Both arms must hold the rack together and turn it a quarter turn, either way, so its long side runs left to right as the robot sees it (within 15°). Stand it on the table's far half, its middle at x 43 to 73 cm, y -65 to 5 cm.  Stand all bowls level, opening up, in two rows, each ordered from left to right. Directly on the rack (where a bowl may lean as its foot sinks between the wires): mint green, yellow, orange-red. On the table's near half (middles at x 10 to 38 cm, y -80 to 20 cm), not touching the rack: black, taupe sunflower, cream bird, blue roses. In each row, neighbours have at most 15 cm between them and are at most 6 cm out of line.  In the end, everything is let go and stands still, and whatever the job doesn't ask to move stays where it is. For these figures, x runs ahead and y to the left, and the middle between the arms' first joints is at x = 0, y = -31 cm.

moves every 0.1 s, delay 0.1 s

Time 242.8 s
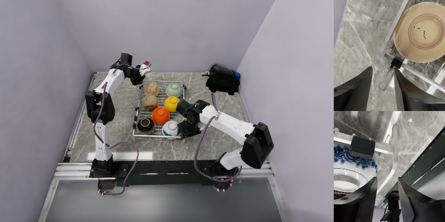C559 R524684322495600494534496406036 L461681422549574547540528413037

R501514497 L502508503
R501515496 L502509504
R500516496 L503510505
R500516495499500499500 L503511505
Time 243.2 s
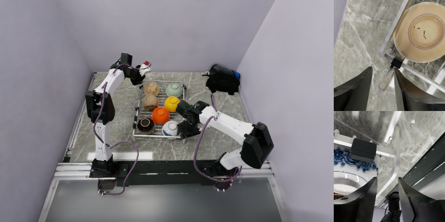C559 R523687322494600494534497406036 L461681422549574546540528413037

R500516496 L504511506
R500517496 L504509507
R500516497 L504508507
R500515497 L504507508
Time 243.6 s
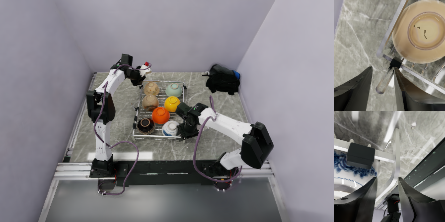C559 R523689321494600495535498406036 L461683422549575545540527412037

R501512497 L505508509
R501511496 L506508510
R502510496 L507510511
R503510495498501498500 L507510511
